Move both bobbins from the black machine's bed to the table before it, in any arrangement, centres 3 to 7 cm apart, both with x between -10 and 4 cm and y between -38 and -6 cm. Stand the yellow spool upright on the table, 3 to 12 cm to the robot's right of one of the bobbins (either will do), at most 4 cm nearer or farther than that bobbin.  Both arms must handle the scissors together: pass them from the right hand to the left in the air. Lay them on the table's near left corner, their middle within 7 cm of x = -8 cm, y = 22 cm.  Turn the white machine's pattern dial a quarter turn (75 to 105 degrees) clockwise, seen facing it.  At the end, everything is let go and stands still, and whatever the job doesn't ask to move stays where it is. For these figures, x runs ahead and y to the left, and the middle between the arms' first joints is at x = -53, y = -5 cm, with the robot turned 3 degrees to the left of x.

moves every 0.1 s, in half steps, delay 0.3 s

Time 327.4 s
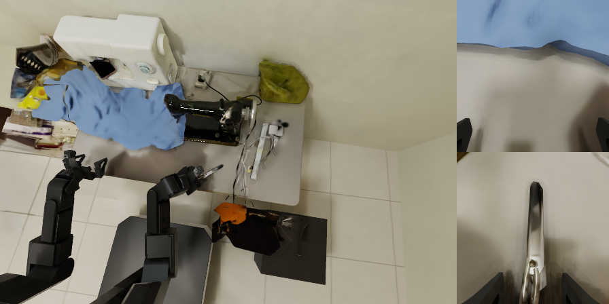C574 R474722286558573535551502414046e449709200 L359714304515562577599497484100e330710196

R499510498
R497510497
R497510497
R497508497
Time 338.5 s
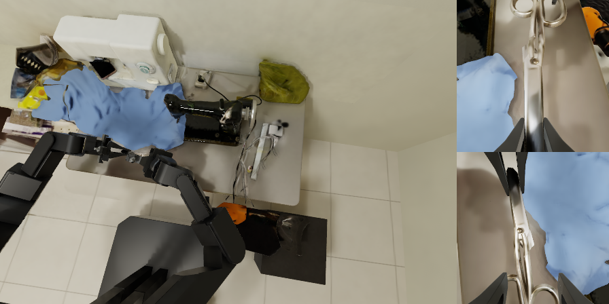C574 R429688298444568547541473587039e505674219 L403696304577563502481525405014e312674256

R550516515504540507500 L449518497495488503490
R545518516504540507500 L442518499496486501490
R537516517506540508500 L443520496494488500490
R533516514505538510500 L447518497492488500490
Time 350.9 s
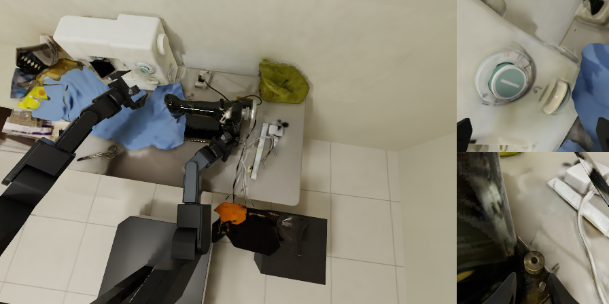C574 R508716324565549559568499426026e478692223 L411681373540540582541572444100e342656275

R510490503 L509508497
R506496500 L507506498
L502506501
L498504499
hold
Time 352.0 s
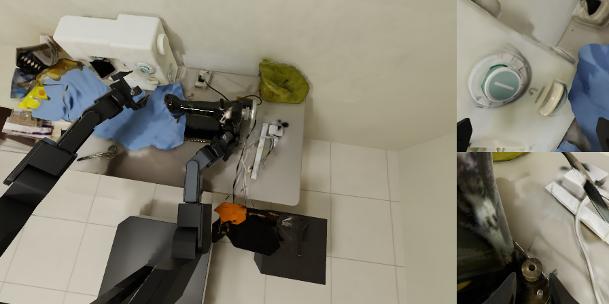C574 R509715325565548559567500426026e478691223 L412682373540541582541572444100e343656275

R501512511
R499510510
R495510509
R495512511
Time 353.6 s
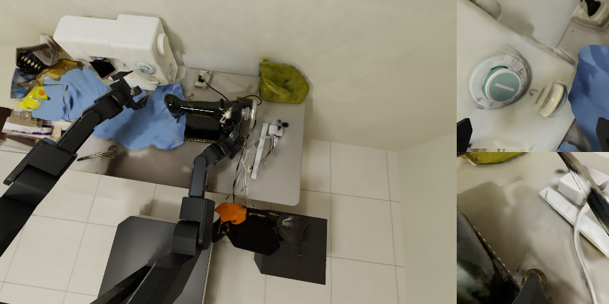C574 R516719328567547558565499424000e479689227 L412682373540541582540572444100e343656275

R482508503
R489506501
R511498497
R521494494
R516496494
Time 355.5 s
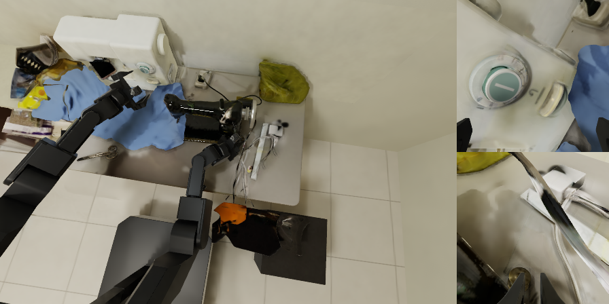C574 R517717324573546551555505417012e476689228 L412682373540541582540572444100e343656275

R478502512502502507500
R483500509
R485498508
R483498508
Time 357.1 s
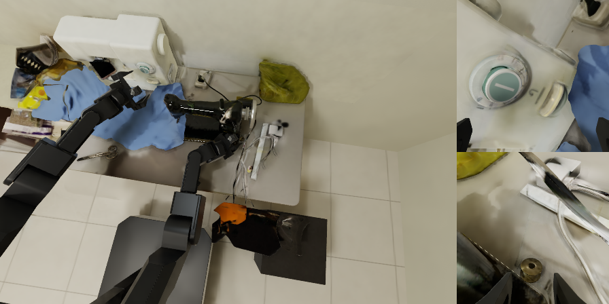C574 R514718325575546548548513413032e470689231 L412682373540541582540572444100e343656275

R510516503
R510514501
R512512501
R514512502
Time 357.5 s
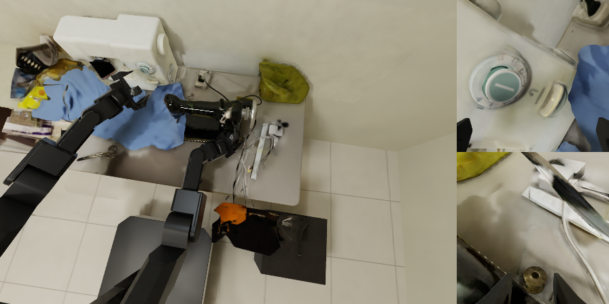C574 R516719327575546548548513413032e471687233 L412682373540541582540572444100e343656275

R515512500
R515510498
R513506498
R511502497
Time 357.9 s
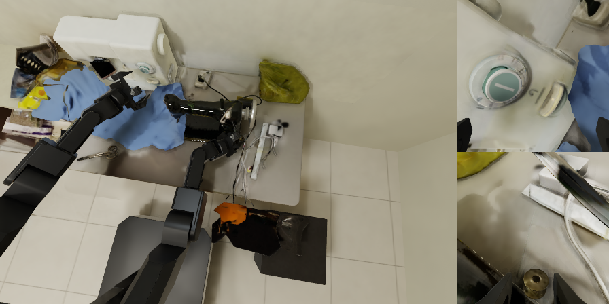C574 R517721328574546548548513413032e471686234 L412682373540541582540572444100e343656275

R511502497
R511500497
R511502497
R507502498
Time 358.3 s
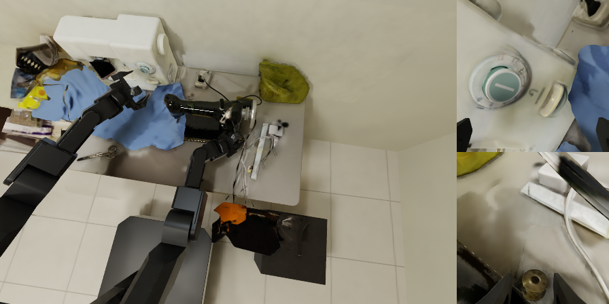C574 R517721328574547548548513413032e471685235 L412682373540541582540572444100e343656275

R507502498
R507502498
R507502498
R507502498
R507502498
R507502498
R507502498
R507502498
R507502498
R508500500498504499500
R508500502496506499500
R506500502498504501478
R502500501500502500478
R499502498500502500487
R499504498498502499492
R499504498500500500492
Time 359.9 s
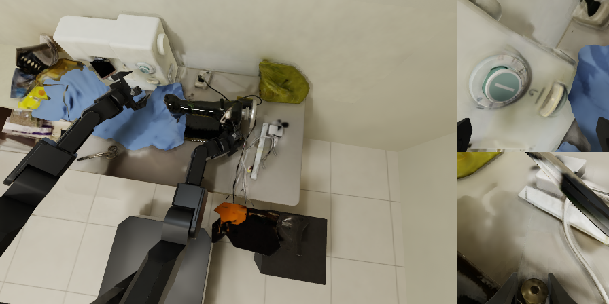C574 R519721329576547546546512412021e471683237 L412682373540541582540572444100e343656275

R496504499500500500492
R497502497
hold
hold
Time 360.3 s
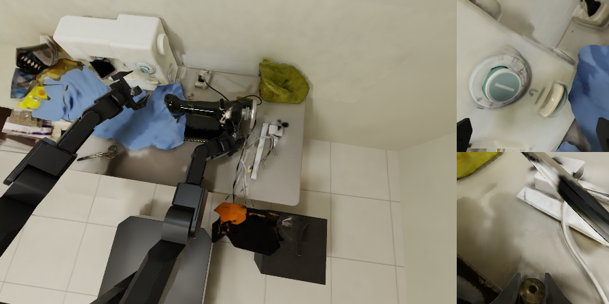C574 R519721329576547545545512412019e471683237 L412682373540541582540572444100e343656275

R498498501
R497498503
R498498501
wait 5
R496494501 L505504504
R494488500 L511508505500502500500
R479478494 L515514506
R469470485 L519512508
R446470480501494496490 L519506506499502502500
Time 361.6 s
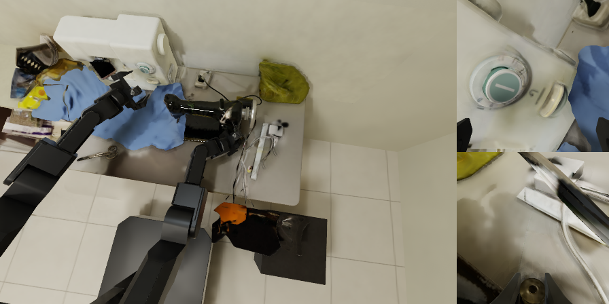C574 R519720329576547545544513411019e471684237 L413682373541540582541572444100e343656275

R432470478501492496490 L515506506
R429470479501492496490 L508508507
R426478482500484494490 L508508507499500504500
R424486482500474492490 L513506504
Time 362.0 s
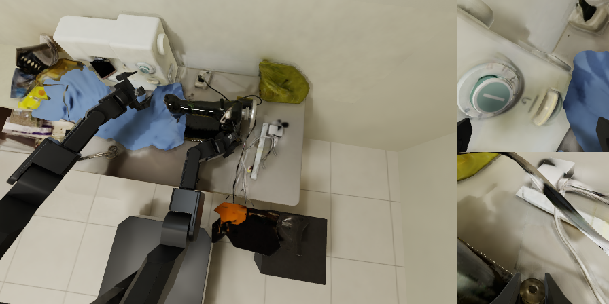C574 R513716325576549543544512411019e469688233 L416684374542540581540572443100e347655275

R435496479498476491490 L513504504
R440500476497476489490 L513504504499502502500
R444492479497472489490 L512506503
R450492479497474489490 L509506505
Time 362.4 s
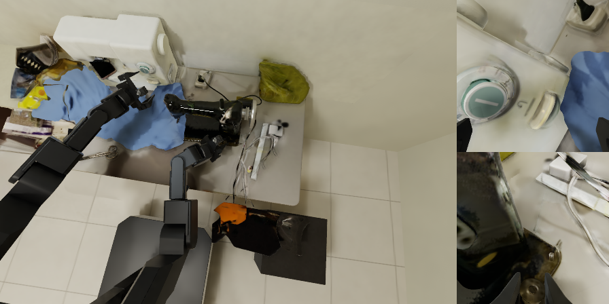C574 R498713321571548551553511416019e467694226 L417685375542541581540572443100e349653276

R458496473496476486490 L512506503501502504500
R449498474496474486490 L512506503
R451496477497474489490 L510504503
R447502474497474489490 L512504503
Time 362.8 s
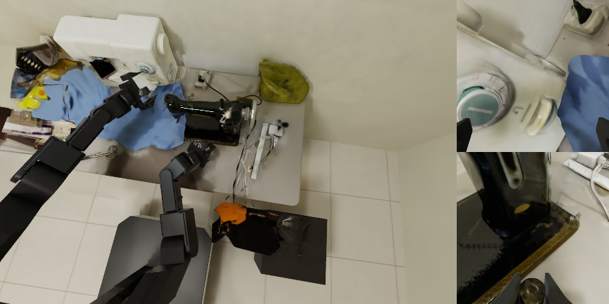C574 R484713317563547562567507426019e467699218 L419687375543541580539571442100e352652276

R447498474496474486490 L512506503499502502500
R452504473495476488490 L512504503
R455516476497480491490 L505500504
R459526475497484491490 L503502503
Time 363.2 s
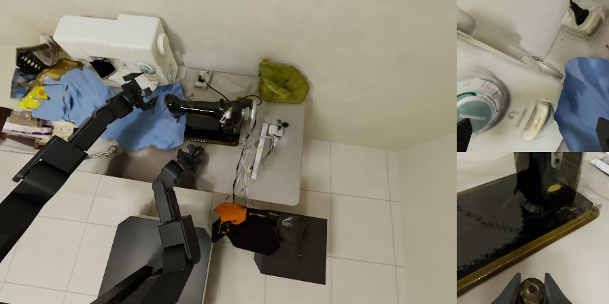C574 R472713313554546571579502439019e468701212 L421688375544542580538572442100e354651276

R463538477496490493490 L503502505
R466544480497496495490 L505502506
R478536489 L505498506
R479532494 L503498505
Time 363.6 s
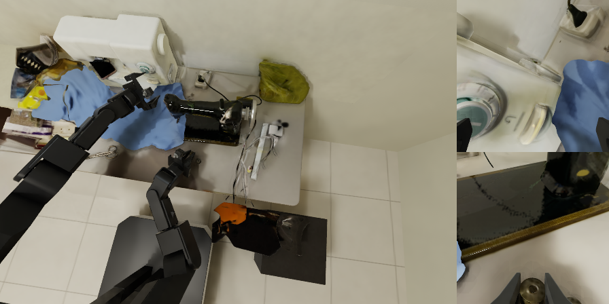C574 R462715310547545576586498448019e468703208 L421688376544542579538571441100e356650276

R493524496
R497522495
R498522493494498498521
R496520493496498499521 L504498501
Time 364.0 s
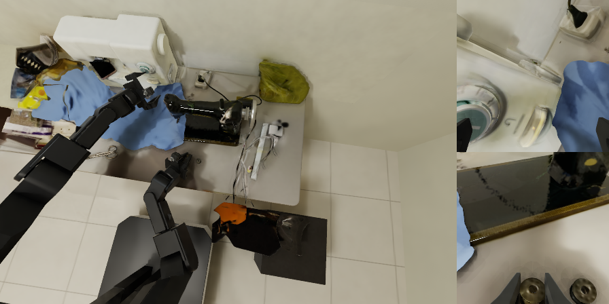C574 R459718308547543577586497449019e466705206 L422688376544542579538571441100e358649277

R495518494496498499516 L504498501
R497518495
R497516495
R497514495
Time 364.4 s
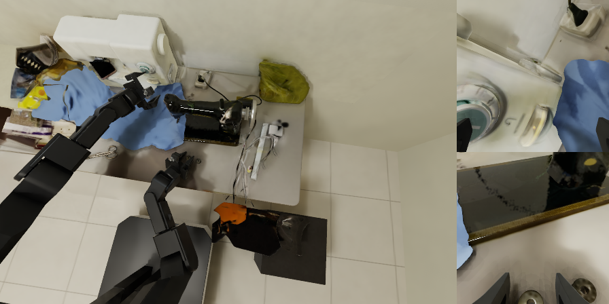C574 R459718308547543577586497449036e466705206 L422688377544542579538572441100e358648277

R499510496
R502476492
R505444489498498499500
R509410492506496495500
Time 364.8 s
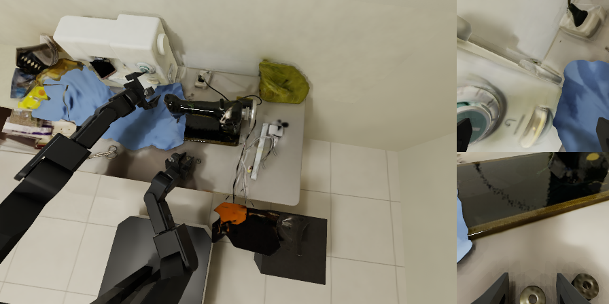C574 R459720308547544577586496449037e466705205 L422688377543542579537572441100e358648277

R545424488505494497500
R569446487502490501500
R589456483499490502500
R596458480499492502500
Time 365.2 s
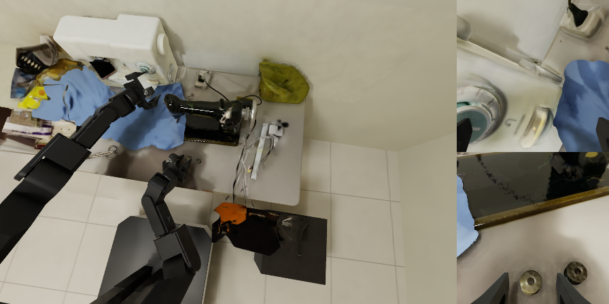C574 R457716304544549575587494452037e470704204 L422688377543542580537572441100e358648277

R592460477499490502500
R591470473498490501500e576474447
R573472480e551482461
R570470481500498500500
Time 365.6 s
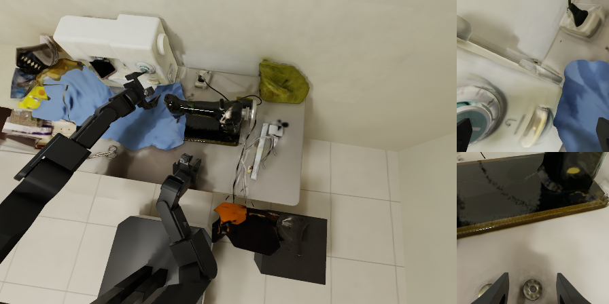C574 R469711302535554577592496461037e484700200 L422688377543542580537572441100e358648277

R566472482497488503500
R597466475498490499500
R585466481
R570468483501496498500
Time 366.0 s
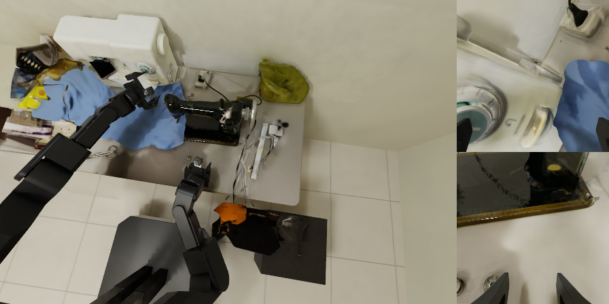C574 R479710298526559577595497469037e495696193 L422688377543542580537572441100e358648277

R560474482497488503500
R595468474496492499500
R587466482
R575472485499496496500 Le499490504
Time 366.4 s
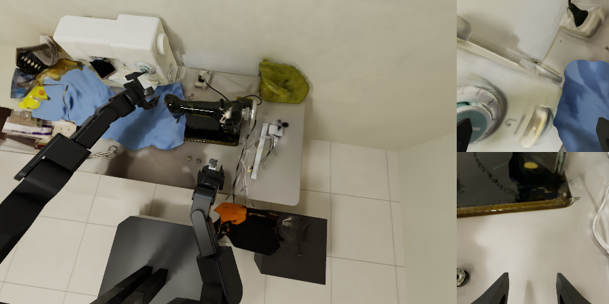C574 R490708294518563576597499477037e505689186 L422688377543542580537572441100e358648277

R568484481494490500500 Le499490504
R597482475492494498500 L496500501
R591474483 L493500502
R569490491499502496500
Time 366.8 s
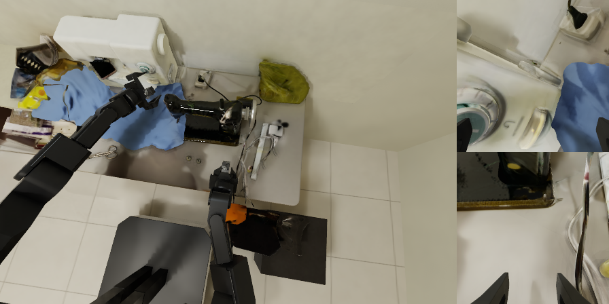C574 R500705290510565575599501486037e514681180 L423688376544542579537572441100e359647277

R549506498
R555506498
R553500497
R544494499
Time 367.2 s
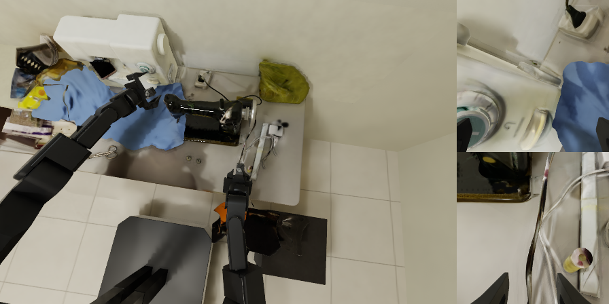C574 R512705288507568573599501490037e520674176 L423688376544542579536573441100e359647277

R538494499501502498500
R536494498
R538490499 L496502501
R537488501
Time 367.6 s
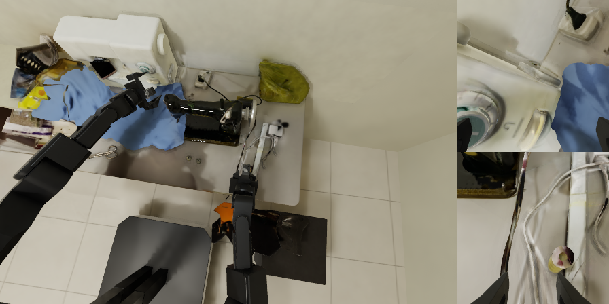C574 R517707288507568573599501490037e520673175 L423688376544542579537572441100e359647277

R535488502
R531486501
R524480503
R520478504
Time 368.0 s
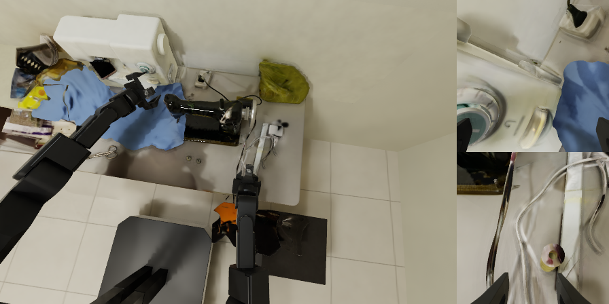C574 R520709287507569572599501490037e521672175 L422688377544542579537572441100e359647277

R520478504
R520478504
R520478504
R516484503
R508492500
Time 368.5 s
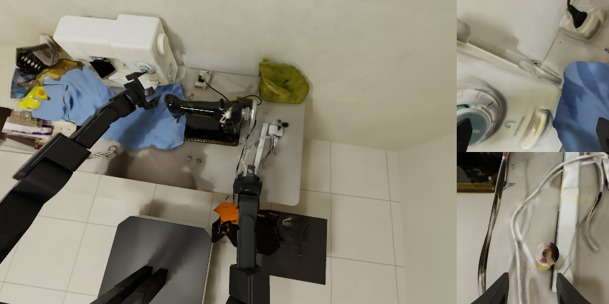C574 R521710287507569572599501489037e521672175 L423688376544542579537572441100e359647277

hold
hold
hold
hold
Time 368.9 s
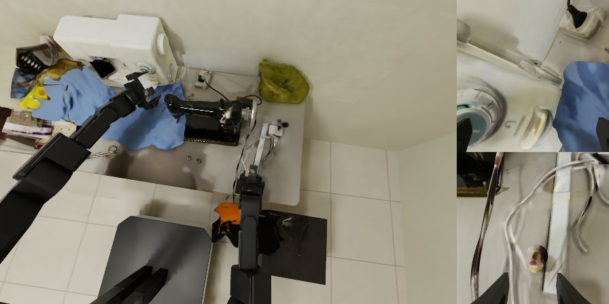C574 R523708287509568573599500488037e522671175 L423688376544542579537572441100e359647277

R502508507
R504518514
R505528518
R495530524
R485536523
R477536522
R478530517
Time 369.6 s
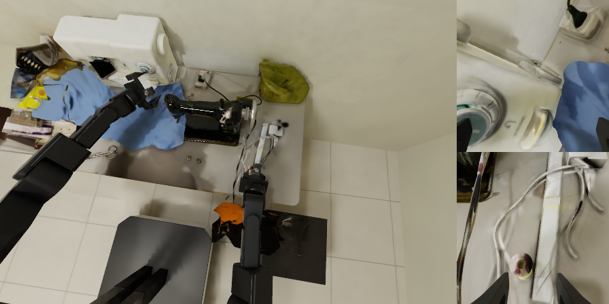C574 R527709289510567573599499487037e522671176 L423688376544542579537572441100e359647277

R481526515
R481526515
R479524515
R477524514
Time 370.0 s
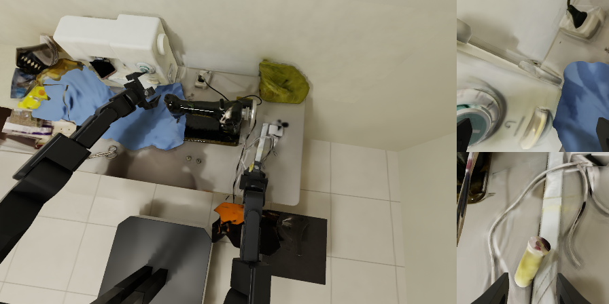C574 R527712292510568573599500487037e521672179 L423688376544542579537572441100e359647277

R477522514
R477520514
R476518512
R476516510
